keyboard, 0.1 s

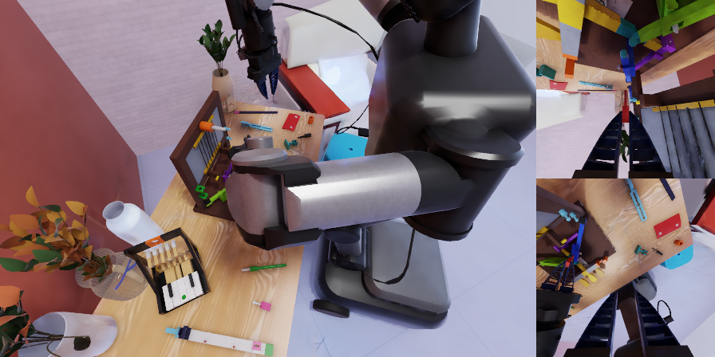R 3 462 664, 14 99 1, 71 -11 70, 26. L -104 625 552, -31 65 70, -94 -8 -34, 10. Camera 796, -1 83 56, 100 1 0

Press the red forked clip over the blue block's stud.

L> d1 f3 w1 l1 x10
